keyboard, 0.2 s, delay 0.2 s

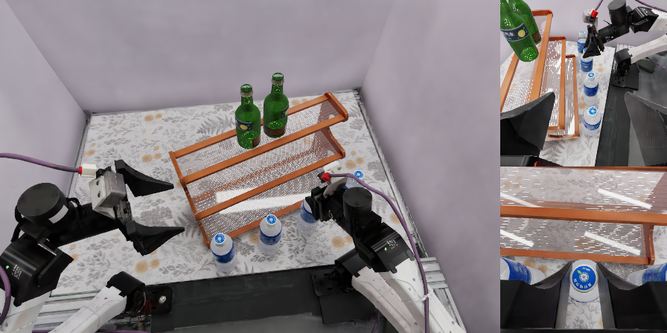R 154 754 388, -45 37 81, 87 0 49, 29. L -160 532 255, 93 6 35, 36 -1 -93, 92. Camera 953, -2 84 54, 100 2 0

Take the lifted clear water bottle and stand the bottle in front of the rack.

R> x29
